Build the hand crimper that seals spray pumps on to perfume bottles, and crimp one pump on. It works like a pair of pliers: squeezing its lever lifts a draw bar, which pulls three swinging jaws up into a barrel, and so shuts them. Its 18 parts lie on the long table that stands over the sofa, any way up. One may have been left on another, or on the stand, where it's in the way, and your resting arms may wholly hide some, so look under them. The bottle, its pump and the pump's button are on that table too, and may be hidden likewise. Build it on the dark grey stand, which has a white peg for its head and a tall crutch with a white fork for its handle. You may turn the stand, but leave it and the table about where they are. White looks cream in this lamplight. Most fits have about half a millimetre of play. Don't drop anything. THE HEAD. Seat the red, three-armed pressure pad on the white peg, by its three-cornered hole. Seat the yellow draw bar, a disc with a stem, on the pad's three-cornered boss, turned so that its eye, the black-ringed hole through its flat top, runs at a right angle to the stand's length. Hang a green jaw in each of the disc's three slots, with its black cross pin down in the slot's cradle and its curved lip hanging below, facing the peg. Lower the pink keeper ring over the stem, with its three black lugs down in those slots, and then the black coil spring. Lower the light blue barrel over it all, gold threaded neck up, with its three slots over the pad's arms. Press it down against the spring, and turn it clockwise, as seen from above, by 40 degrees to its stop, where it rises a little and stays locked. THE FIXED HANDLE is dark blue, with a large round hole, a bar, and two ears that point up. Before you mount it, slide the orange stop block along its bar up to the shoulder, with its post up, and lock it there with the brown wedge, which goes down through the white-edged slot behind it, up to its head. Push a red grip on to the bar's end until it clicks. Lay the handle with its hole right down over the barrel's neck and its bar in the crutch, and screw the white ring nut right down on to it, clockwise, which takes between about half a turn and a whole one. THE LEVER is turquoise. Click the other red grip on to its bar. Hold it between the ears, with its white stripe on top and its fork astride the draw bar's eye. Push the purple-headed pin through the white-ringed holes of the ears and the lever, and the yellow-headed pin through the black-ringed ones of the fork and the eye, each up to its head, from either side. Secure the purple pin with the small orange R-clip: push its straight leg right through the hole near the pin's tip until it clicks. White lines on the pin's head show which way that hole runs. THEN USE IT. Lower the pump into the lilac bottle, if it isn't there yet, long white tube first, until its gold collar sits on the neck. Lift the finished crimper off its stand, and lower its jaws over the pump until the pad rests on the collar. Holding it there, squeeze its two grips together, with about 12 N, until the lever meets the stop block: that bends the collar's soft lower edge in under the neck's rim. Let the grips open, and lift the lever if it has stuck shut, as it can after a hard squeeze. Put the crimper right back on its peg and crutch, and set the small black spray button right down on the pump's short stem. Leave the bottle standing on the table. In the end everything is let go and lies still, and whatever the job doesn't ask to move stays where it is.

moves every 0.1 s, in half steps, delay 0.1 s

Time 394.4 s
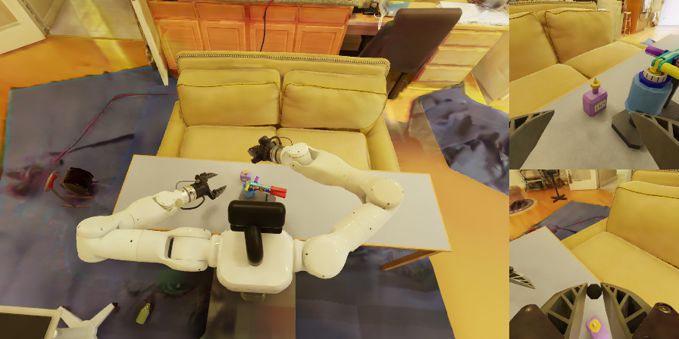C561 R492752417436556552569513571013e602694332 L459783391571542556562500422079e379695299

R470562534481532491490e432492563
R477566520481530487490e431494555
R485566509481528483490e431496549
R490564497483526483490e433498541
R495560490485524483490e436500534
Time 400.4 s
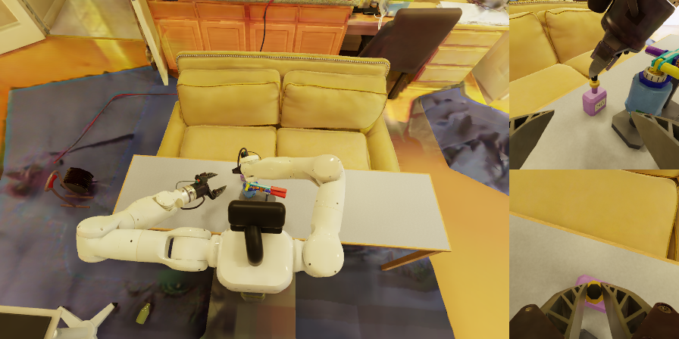C561 R487794415488586549597500525014e564697356 L459783391571542556562500422079e379695299

R500500500500500500511
hold
hold
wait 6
R503474488
R506446476
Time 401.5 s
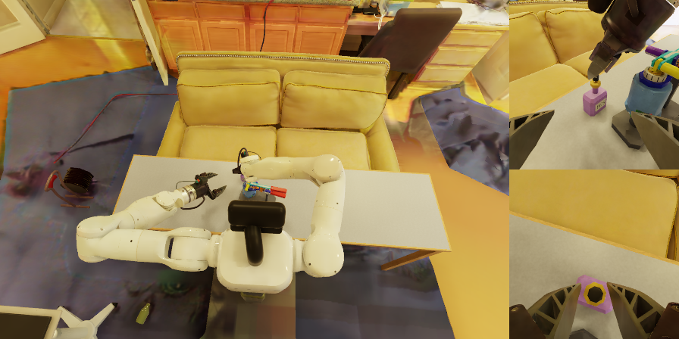C561 R487794414488586549597500524026e565696355 L459783391571542556562500422079e379695299

R513428477
R518428477
R547430479
R571430479
R585430482
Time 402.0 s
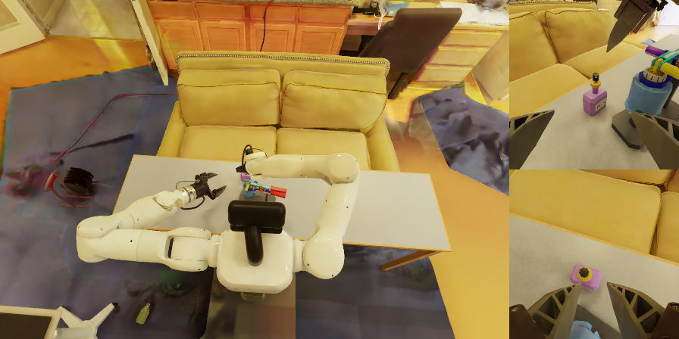C561 R498776407488587549597500524026e577687349 L459783391571542556562500422079e379695299

R583430482
R579434485
R573438485
R540464491
R510488499
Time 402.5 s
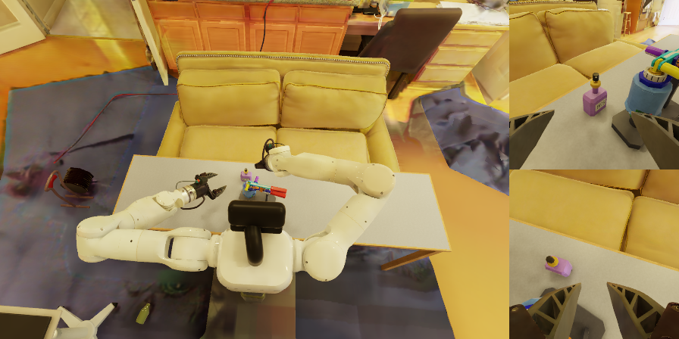C561 R516761404488586549597500524026e594681337 L459783391571542556562500422079e379695299

hold
hold
hold
hold
hold
